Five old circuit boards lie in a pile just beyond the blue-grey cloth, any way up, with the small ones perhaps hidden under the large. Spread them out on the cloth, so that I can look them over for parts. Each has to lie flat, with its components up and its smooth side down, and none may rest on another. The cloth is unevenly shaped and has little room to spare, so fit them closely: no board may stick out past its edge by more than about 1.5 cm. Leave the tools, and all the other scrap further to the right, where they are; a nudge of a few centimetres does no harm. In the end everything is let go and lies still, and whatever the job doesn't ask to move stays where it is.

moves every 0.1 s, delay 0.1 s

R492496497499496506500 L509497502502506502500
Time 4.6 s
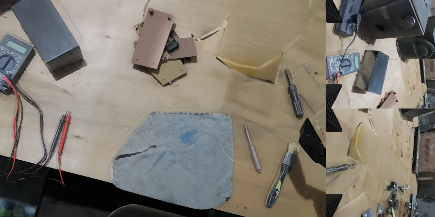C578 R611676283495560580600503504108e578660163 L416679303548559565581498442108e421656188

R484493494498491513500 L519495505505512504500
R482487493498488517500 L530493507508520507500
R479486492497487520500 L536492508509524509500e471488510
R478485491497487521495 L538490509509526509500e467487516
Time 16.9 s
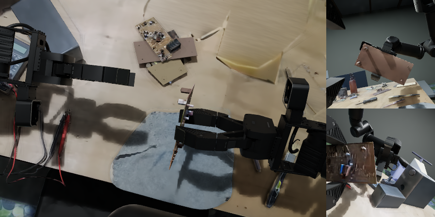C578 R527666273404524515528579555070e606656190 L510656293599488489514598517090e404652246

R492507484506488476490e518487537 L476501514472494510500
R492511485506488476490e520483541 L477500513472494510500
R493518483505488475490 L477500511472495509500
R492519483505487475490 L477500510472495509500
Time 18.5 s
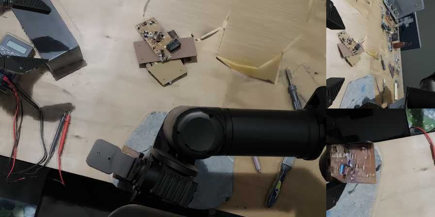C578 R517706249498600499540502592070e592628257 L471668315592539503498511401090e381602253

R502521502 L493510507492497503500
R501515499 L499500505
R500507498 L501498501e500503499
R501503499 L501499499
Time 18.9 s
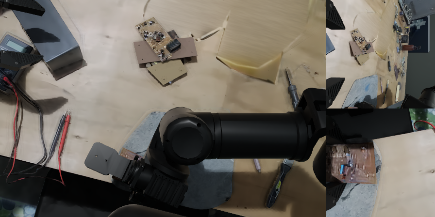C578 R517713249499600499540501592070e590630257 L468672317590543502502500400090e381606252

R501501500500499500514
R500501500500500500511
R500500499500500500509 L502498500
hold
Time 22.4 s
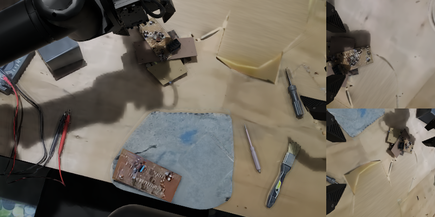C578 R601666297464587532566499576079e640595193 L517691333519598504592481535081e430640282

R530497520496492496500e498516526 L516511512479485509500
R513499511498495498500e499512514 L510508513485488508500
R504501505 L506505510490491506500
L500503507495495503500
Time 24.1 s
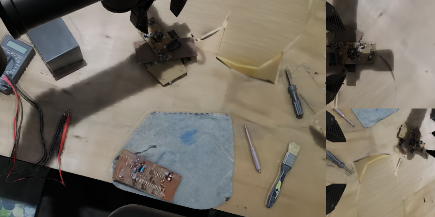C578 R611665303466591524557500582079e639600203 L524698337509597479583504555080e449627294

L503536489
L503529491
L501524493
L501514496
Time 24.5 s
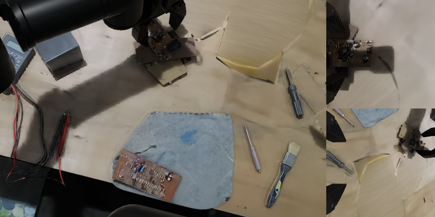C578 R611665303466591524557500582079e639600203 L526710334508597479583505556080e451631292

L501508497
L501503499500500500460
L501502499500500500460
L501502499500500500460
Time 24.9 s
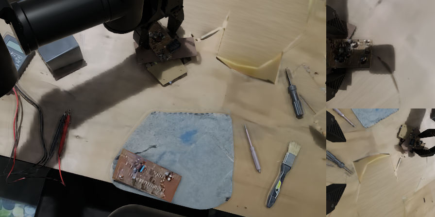C578 R611665303466591524557500582079e639600203 L526712333508597479583505556065e452632291

L501502499500500500460
L501502499500500500460
L501502499500500500460
L500492498
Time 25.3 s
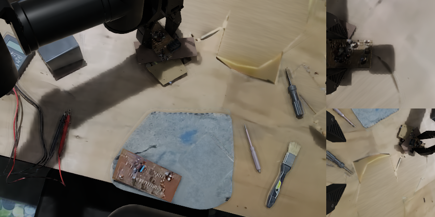C578 R611665303466591524557500582079e639600203 L526712333508597479583505556057e451632292

L500483498
L501469497
L503459498
L504461498
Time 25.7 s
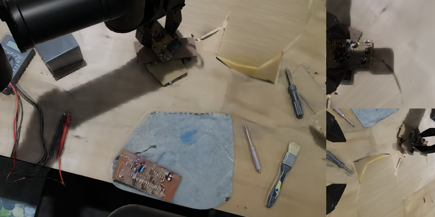C578 R611665303466591524557500582079e639600203 L525706331507597478583506556057e450631292

L503468498
L502481499
L501491501
L500498500
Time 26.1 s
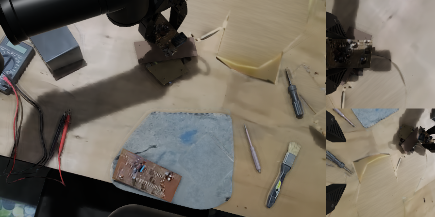C578 R611665303466591524557500582079e639600203 L526696331508597479583505556057e447627294

L500498500
L500497500
L500498501
hold
hold
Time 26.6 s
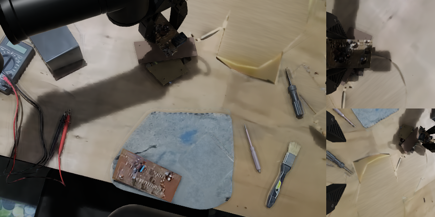C578 R611665303466591524557500582079e639600203 L526695331508597479583505556057e447627294

hold
L504499493501508499490
L507498487502517498490
L510498480503524498490
L512498477504527497490
L513498476505528497490
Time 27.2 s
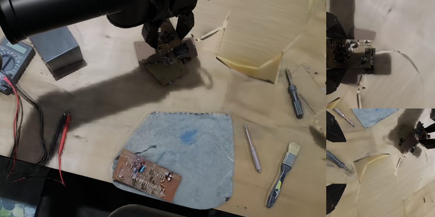C578 R611665303466591524557500582080e639600203 L529695325505598480594501533057e447626294

L513498476505529497490e504488505
L514498476504529497490e507486506
L512498476504529498490
L512500477504528498490
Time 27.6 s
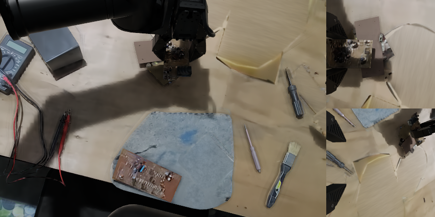C578 R611665303466591524557500582080e639600203 L534694315503599485600496492057e449623296

L513501477505528497490
L513501477504528497490e515484505
L513502476504529497490e518481505
L511502480505528498490
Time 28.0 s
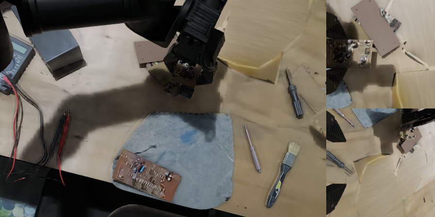C578 R611665303466591524557500582080e639600203 L540694305502599489588493452057e455620297

L511503478505528498490
L512504477504528498490
L513504476504528498490e524493498
L513505476504528497490e524496496
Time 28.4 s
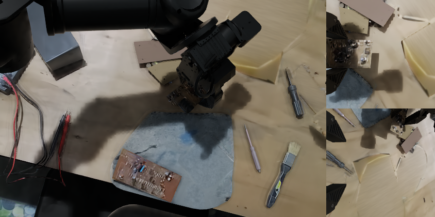C578 R611665303466591524557500582080e639600203 L545695295502600495561495421057e463616297

L513505477504529497490
L514506476503528497490
L515507473503528497490
L512515475503525498490
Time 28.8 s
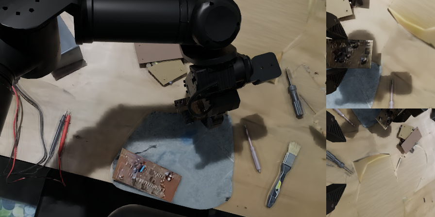C578 R611665303466591524557500582080e639600203 L550698287505600501524500403057e472616294

L512522476502522498490e515506492
L507528483500512499490e508503496
L501529494500504500490
L498524500
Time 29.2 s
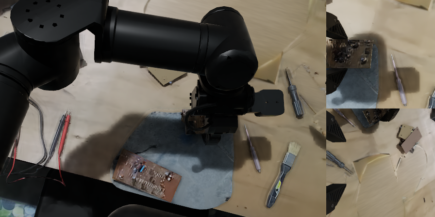C578 R611665303466591524557500582080e639600203 L554707281508600502500502400057e478619292

L499517497
L501508498e501495502
L500504497e501493502
L499500501501500500514
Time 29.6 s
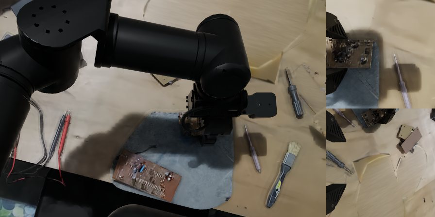C578 R611665303466591524557500582080e639600203 L554713280508600501500501400057e478621291

L500500499500500500511
L501500500500500500510
hold
hold
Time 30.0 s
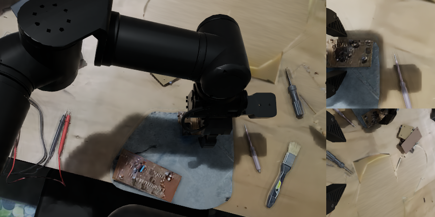C578 R611665303466591524557500582080e639600202 L554713280507600501500501400067e478619291

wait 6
R491498492503498507500 L500489500
R481497485506496513500 L500478500
R477498475508495518500 L499461504
R471498470509494521500 L498451507e494462511
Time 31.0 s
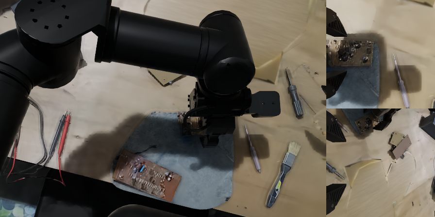C578 R605662300453583529554501584080e640597196 L553707280507600501501501400067e478616292

R472502466509494522500 L491458528498498499500e486462513
R470504467509493523500 L483472547496497499500
R471507467508493523505 L476483557495495500506
R470508467508493523505 L479486553494495499506
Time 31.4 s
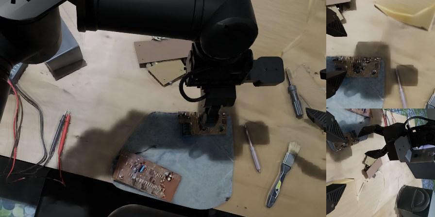C578 R592660289426558533543503590080e639593185 L548694292508600497503496400068e473605296

R470510467508494523505 L478493554494495500508e484477506
R468513467508494523500 L476499555494495500506e490477503
R468515468508493523500 L474505558495495501507
R468516469508493523500 L473509557495495501505
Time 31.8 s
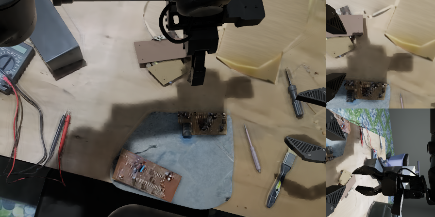C578 R579661277408526531532501595085e639600187 L540691313510599487509486401076e467598298

R474515475506494518500 L479509544496496501500
R479513479504495514500 L483508534497496501500
R490507490502498507500 L492504518
R496505496 L496503507e501507500
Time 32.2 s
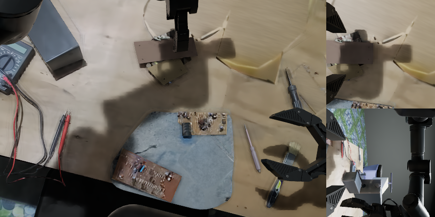C578 R570665268403501524524499597085e637613193 L533694330510598482514481403080e469598298

L500502498e499506500
L501501495
L501501496
L500501497
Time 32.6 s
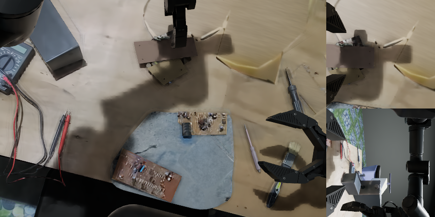C578 R569666267403500524524500597085e637614194 L533694331510598483514481403080e469599298

hold
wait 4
L513503501497500496500
L526506502494500491500
L525516500496500492495
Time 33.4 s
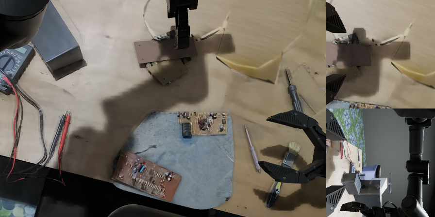C578 R570666267403501524524500597085e637614194 L536695330514597479513477404080e470601297

L516524499498499496495
L511528494
L508529493e508525493
L505525495e506523494
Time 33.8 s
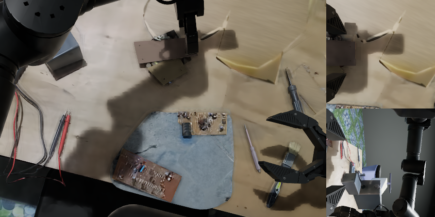C578 R570666267403500524524500597085e637614194 L542704329519595477512474404076e476608295

L507519491
L504511496
L502506500
L501501502500500499460
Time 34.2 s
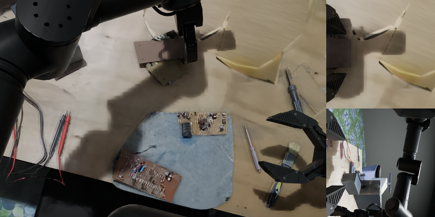C578 R570666267403500524524500597085e637614194 L544710327519595476512473404075e477614293

L501500501500500499460
L500500501500500500460
L500500501500500500460
L500500500500500500460
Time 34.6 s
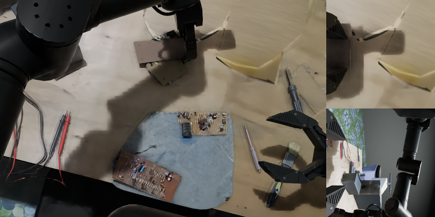C578 R570666267403500524524500597085e637614194 L544710327520595476512473405057e478614293

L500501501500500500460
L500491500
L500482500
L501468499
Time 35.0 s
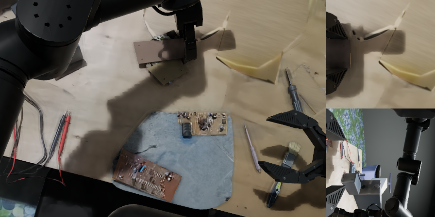C578 R570666267403500524524500597085e637614194 L544709327520595475512472405057e477613294

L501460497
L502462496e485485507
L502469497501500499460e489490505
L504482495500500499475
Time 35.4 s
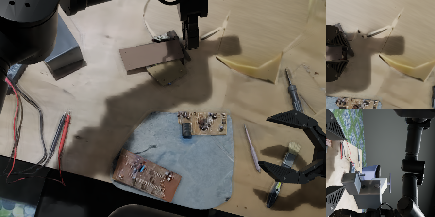C578 R570666267403500524524500597085e637614194 L543696326519595476513473404020e472607296

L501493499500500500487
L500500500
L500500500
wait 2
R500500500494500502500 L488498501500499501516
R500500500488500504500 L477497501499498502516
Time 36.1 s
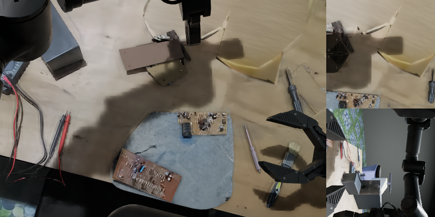C578 R570666267403501524524502597085e637614193 L543694325520595476513473405001e470606297

R500499500483500505500 L470496502499498502531
R500499500480500505500 L471495501499499502523
R500498500479500506500 L470497501499498502532
R500497501479500506500 L470499501499498503523
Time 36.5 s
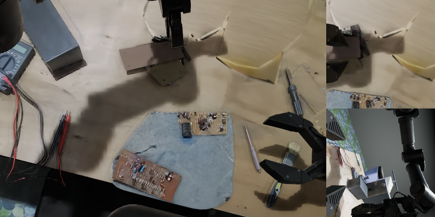C578 R570667267403500524523529593085e638610191 L531693325517595475516472405032e460605299

R500496501484500504500 L469502501499498503532
R501496502488500503500 L470504500498498502523
R501497501494500502500 L471506501498498502529
R500497502 L473506500499499502520
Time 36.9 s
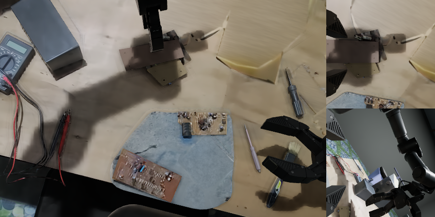C578 R570667267403501524521550584085e639606190 L519694326515595473521470407066e452605300

R500498501 L485503499500500501512
R500498502 L495501500500500501505
R500498501
R500498501
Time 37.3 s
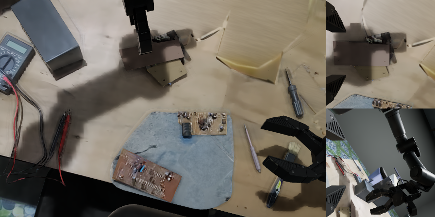C578 R570667267403501524521550584085e639606190 L514696326514595472522470407082e448605300

L500499502
hold
hold
hold
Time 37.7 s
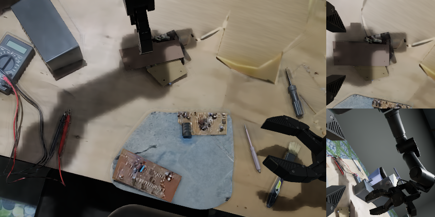C578 R569666267403500524521550584085e639606190 L514696326513595472522470407082e448605300

hold
L502513496
L504526493
L505534488500500499500
L506533489
L505527490
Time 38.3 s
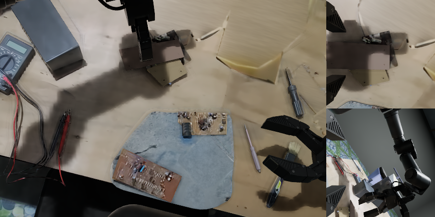C578 R570666267403500524521550584085e639606190 L515705324513596474522471407082e449610299

L504522492
L503512496
L502506497
L502502499500500499460
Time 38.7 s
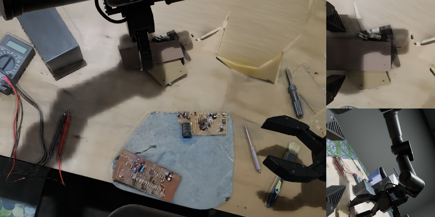C578 R570666267403500524521550584085e639606190 L516712321514595473522471407082e450615298

L502501499500500499460
L502501500500500500460
L501501499500500500460
L501501499500500500460
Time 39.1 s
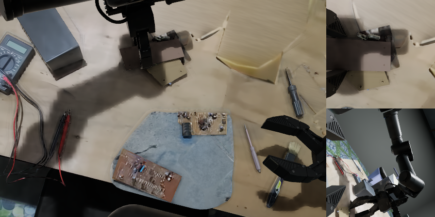C578 R570666267403500524521550584085e639606190 L516713322514595474522471407065e450615298

L500501499499500500460
L500491499
L500482499
L502469498
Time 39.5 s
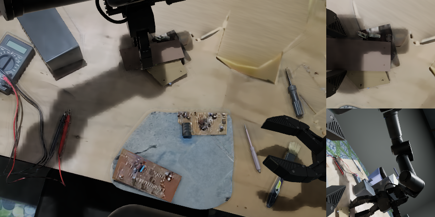C578 R570666267403500524521550584085e639606190 L516711321514595472522470407065e450614298

L504460497
L504463498
L503469499
L501483500
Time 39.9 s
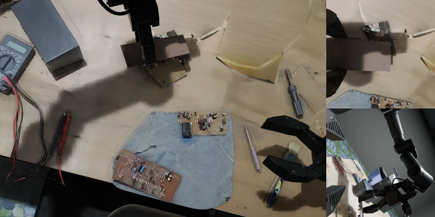C578 R570666267403500524521550584085e639606190 L517698319514595472522470407065e448608299

L501492501
hold
hold
hold
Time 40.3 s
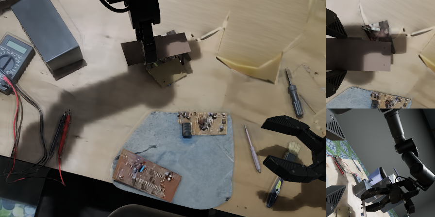C578 R570666267403500524521550584085e639606190 L517696319514595473522470407065e447607299

hold
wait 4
L503493491499499492490
L505487482498498485490
L506483474497497478490
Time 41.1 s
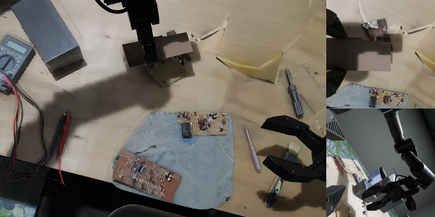C578 R570666267403500524521550584085e639606190 L517693317521594473521468407065e441608298

L509481467496497474490
L507482466496496474490
L507485464496497474490
L507487464495497474490
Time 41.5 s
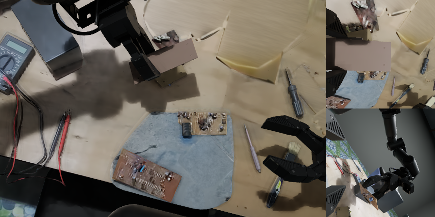C578 R570666267403500524521550584085e639606190 L521685306554579471513459410065e417615289

L506489463494497474490
R488500504 L506491463495497474490
R475500507 L505493463495497475490
R459500509 L505495462494497475490
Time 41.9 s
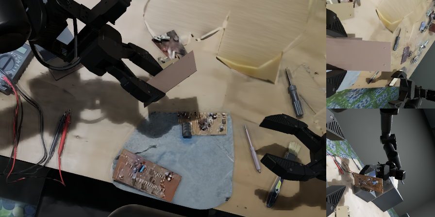C578 R567666269403501525522550584085e639607190 L524679294581552471499452412065e401622276

R452500510 L505497462494496475490e486524470
R449498510 L504499462494496475490e493529472
R450498510 L504497463494497475490
R460499508 L503500472495497481490
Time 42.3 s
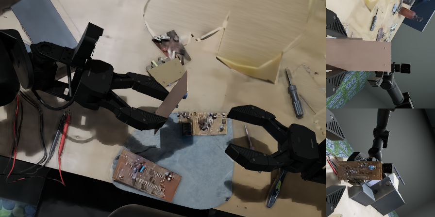C578 R549667273403501525522550584085e638611194 L527675280595516473485450415065e396630265

R469499506 L502502478496498486490
R484500503 L500502489498499493490
R493499500 L500504495
L499502499
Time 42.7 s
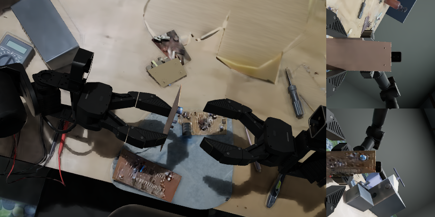C578 R539666275403500524521550584085e637616198 L528674273597499475478450416065e398637261

L499502499
L500502499
L500502499
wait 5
R487500505500500499500
R474499509501500498500
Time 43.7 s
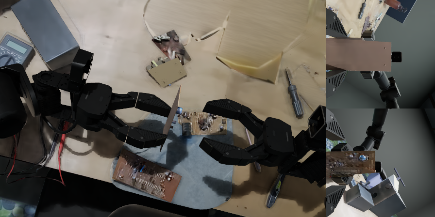C578 R538667276403501524522550584085e636616198 L528675273597499475478450416065e398638261

R468496509
R470497507
R477499505
R483499503
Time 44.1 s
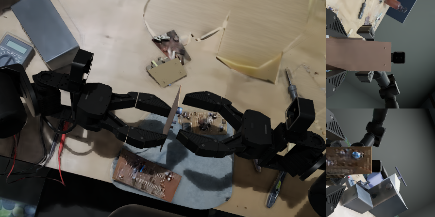C578 R527666279403502524522549584085e635620203 L528675273597499475478450416065e398638261

R492500502500500500460
R497499500500499500460
R500500500500500500460
R500500500500500500460
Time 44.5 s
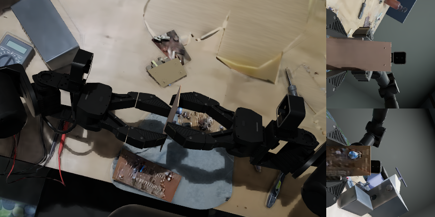C578 R523666279403502524522549584064e634622205 L528675273597499475478450416065e398638261

R500500500500500500460
R500500500500500500460
hold
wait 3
L500500500500500500518
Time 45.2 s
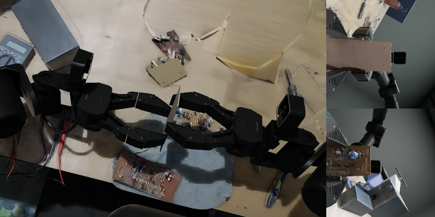C578 R523666279403502524522549585064e634622205 L528675273597499475478450416065e398638261

L500500500500500500518
L500500500500500500516
L499500500500500500507
hold
